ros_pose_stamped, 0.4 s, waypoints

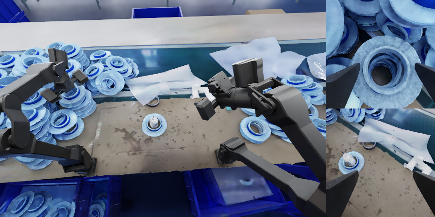R 187 -200 240, 55 43 -72, 61 -79 0, 85. L 338 412 142, 36 42 -83, 74 -67 -2, 85. Camera -98 -23 668, 50 -3 -87, -6 -100 0
right_pose: {position: {x: 0.1873, y: -0.1999, z: 0.2400}, orientation: {x: -0.877, y: -0.301, z: -0.354, w: 0.121}}
right_gripper: {position: 0.0850}
left_pose: {position: {x: 0.3379, y: 0.4121, z: 0.1419}, orientation: {x: -0.877, y: -0.383, z: -0.259, w: 0.126}}
left_gripper: {position: 0.0855}

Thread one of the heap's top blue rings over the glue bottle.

right_pose: {position: {x: 0.1874, y: -0.2000, z: 0.2400}, orientation: {x: -0.877, y: -0.301, z: -0.354, w: 0.121}}
left_pose: {position: {x: 0.3382, y: 0.4127, z: 0.1328}, orientation: {x: -0.877, y: -0.383, z: -0.260, w: 0.127}}
left_gripper: {position: 0.0860}
